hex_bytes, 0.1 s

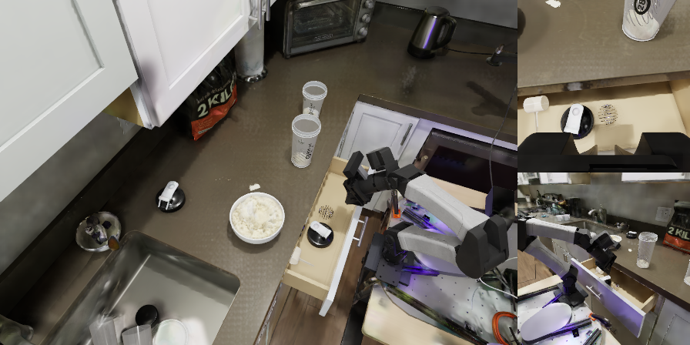R 306 933 614, -57 76 31, 50 2 87, 24. Camera 928, 0 79 62, 100 0 0

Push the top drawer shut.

76882F7A07CB792851C57
